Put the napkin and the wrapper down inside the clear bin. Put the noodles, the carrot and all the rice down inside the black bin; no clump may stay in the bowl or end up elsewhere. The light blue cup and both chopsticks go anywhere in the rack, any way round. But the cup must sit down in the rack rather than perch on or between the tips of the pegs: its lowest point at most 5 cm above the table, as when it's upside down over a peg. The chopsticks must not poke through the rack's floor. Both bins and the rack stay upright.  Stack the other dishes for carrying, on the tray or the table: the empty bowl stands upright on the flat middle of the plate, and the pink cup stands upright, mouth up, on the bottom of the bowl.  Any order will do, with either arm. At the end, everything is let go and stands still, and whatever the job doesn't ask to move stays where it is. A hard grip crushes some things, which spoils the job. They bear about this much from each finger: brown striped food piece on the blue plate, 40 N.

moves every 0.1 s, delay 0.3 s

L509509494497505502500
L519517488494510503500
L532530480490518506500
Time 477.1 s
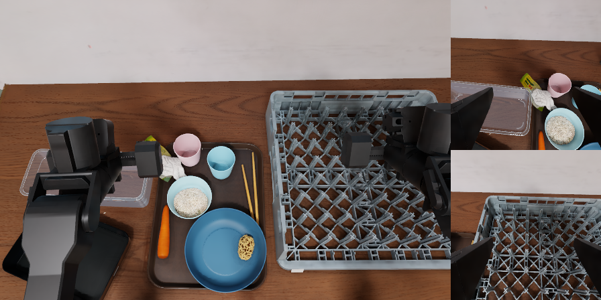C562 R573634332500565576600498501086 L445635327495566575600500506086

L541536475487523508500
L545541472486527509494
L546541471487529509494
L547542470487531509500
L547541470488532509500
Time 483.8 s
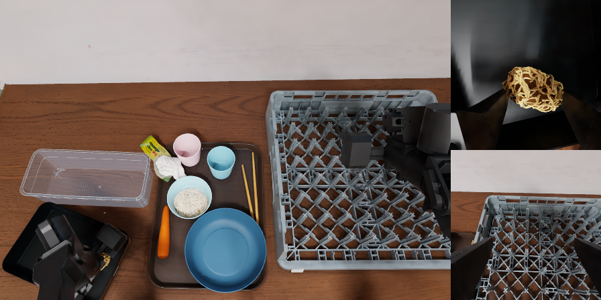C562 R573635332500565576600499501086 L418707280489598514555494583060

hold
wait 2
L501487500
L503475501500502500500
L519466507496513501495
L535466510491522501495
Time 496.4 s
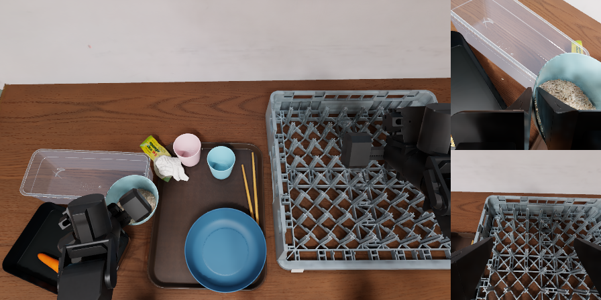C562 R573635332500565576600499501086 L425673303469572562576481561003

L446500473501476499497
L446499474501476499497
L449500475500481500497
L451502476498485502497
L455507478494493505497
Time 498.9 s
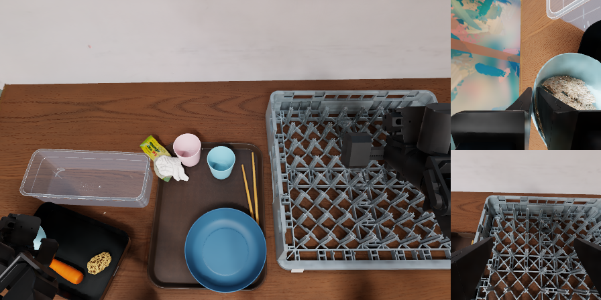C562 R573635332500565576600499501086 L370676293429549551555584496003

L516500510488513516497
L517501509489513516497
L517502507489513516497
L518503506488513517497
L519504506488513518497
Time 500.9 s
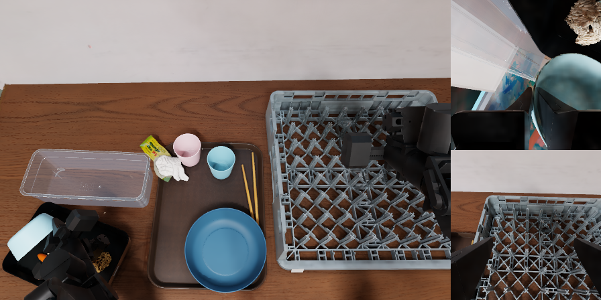C562 R573635332500565576600499501086 L392684303437522574441549436003

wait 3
L502485500
L502470500500500499497
L513457499503502490497
L513470499504502490497
L520463498506503486497
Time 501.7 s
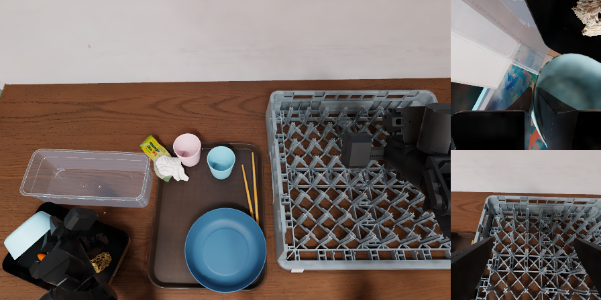C562 R573635332500565576600499501086 L393679303437523574441549435003

L538469498509505473497
L555479497511507460497
L562496496509507454497
L561498497507506454497
L562501497502506454497
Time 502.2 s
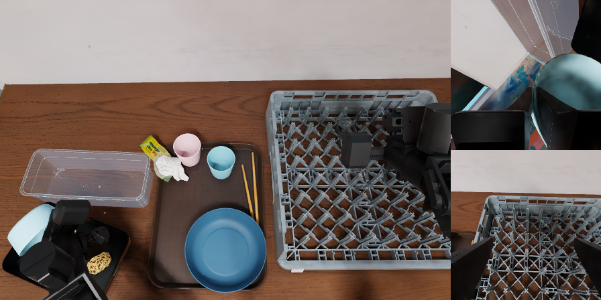C562 R573635332500565576600499501086 L408665302453535581464576446003

L562501497498506453497
L563500496493505454497
L563500496489504455497
L564500496482503457497
L564500496478502459497
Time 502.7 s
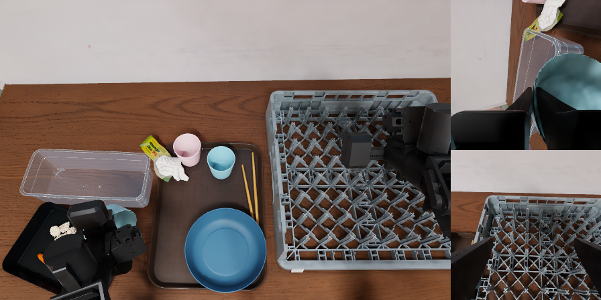C562 R573635332500565576600499501086 L440664302497554584527582449003

L566500495473500462497
L566501495470498465497
L561512496468496471497
L557524496468495476497
L537546498479496486497
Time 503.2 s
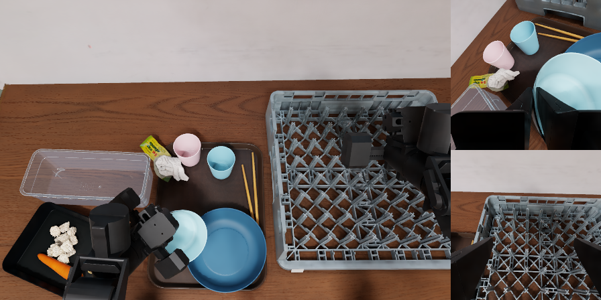C562 R573635332500565576600499501086 L473665300540570560566523429003

L519561500489497493497
L506565501496499498497
L502557501
L500540501
L500528500
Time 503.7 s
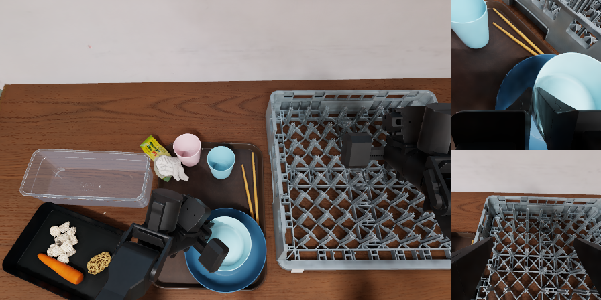C562 R573635332500565576600499501086 L489688299553575539572484432003

L500513501500500500521
L500505500500500500521
L499501500500500501517
hold
hold
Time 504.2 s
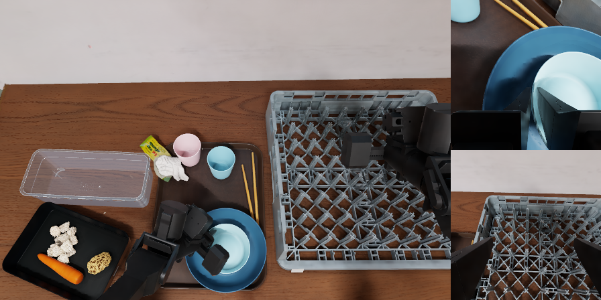C562 R573635332500565576600499501086 L489700299554575539572484432027

hold
hold
L496485499500499500500
L492471498
L484461517497492503513
L480460535495486506513
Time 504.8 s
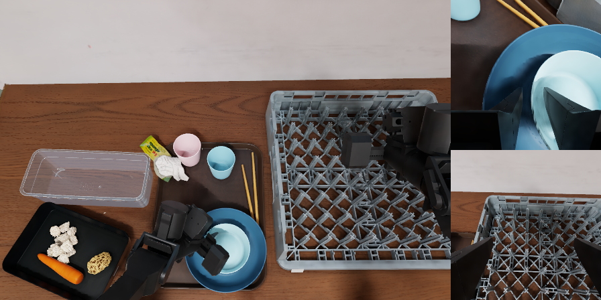C562 R573635332500565576600499501086 L489698299553574540572485433023

L479467555495481508521
L479479564493479509514
L480483569493480509523
L480484569494480509514
L481484565495482509521
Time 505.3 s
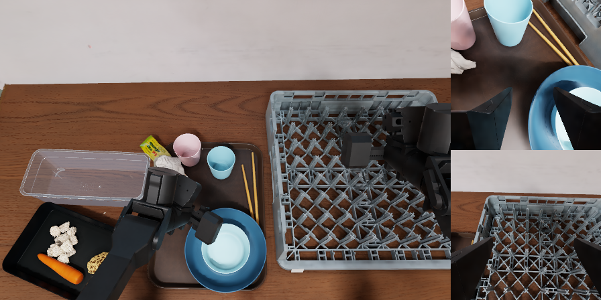C562 R573635332500565576600499501086 L479682318535583544587488453055

L481485561495483508512
L488499543497489506510
L494513528498494503500
L499513512499498502500
L499504504
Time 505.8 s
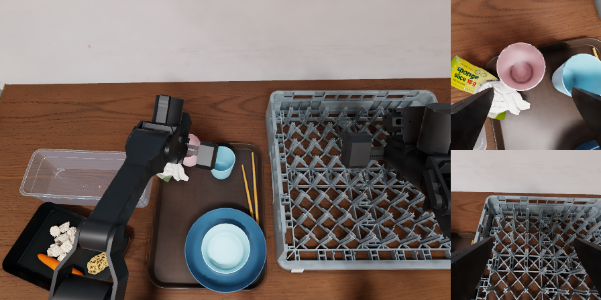C562 R573635332500565576600499501086 L470677349509590542598499480083

hold
hold
hold
hold
L501509503
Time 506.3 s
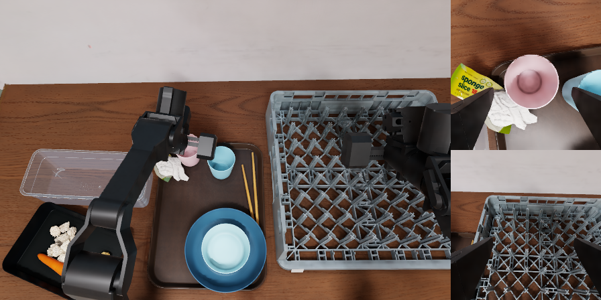C562 R573635332500565576600499501086 L470680351508591541598500482085

L501517507
L502526508
L501530509
L502525508
L501519506
L501510503500500500465
L500504501500500499465
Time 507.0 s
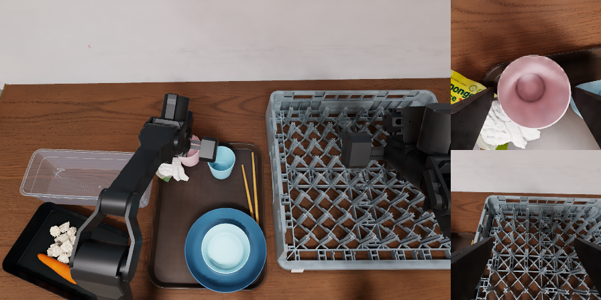C562 R573635332500565576600499501086 L470692355508591541598500482085

L500501500500500500479
L501500500500500500482
L500489505500500500482
L499478511500500500482
L500469509
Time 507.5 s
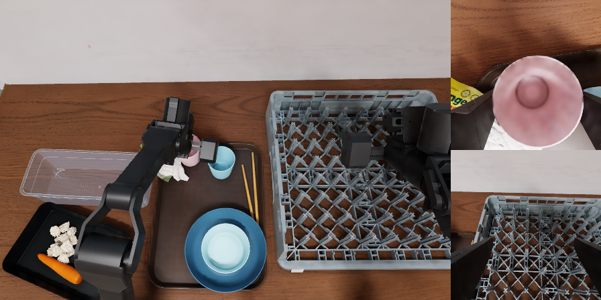C562 R573635332500565576600499501086 L470694356508591542598500482069

L500468504
L500480500
L500493500
hold
hold
